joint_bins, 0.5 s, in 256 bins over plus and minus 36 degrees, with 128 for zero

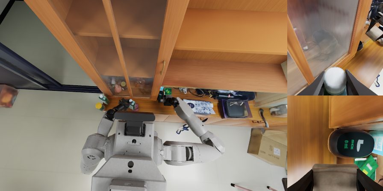R joints 0 -59 25 121 18 -29 56, 444 -231 98, 32 31 -90, 94 2 34, 56. L joints -30 22 -4 -140 8 35 28, 374 92 222, 68 -65 -35, -69 -72 1, 29. Camera 51 -44 1274, 34 2 -94, 6 -100 0

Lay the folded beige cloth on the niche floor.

97 141 134 64 128 175 134 141 154 127 84 136 113 138 128 0
